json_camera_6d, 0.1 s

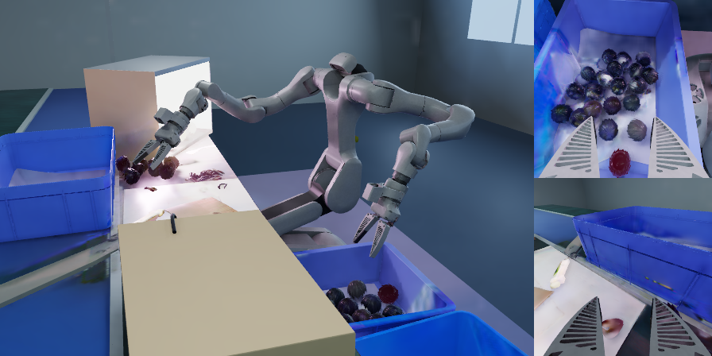R -446 -54 1774, -50 76 -42, -79 -20 58, 85. L 321 225 1597, -42 89 16, -35 -32 88, 95. Camera 657, 0 -94 -34
{"right": {"position": [-0.446, -0.054, 1.774], "rotation": [-0.352, -0.623, -0.699, -0.791, -0.202, 0.578], "gripper": 0.085}, "left": {"position": [0.321, 0.225, 1.597], "rotation": [-0.837, -0.321, -0.444, -0.346, -0.318, 0.883], "gripper": 0.095}}

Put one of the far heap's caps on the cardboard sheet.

{"right": {"position": [-0.464, -0.064, 1.804], "rotation": [-0.369, -0.606, -0.705, -0.780, -0.211, 0.589], "gripper": 0.086}, "left": {"position": [0.309, 0.206, 1.589], "rotation": [-0.809, -0.373, -0.455, -0.344, -0.326, 0.880], "gripper": 0.096}}
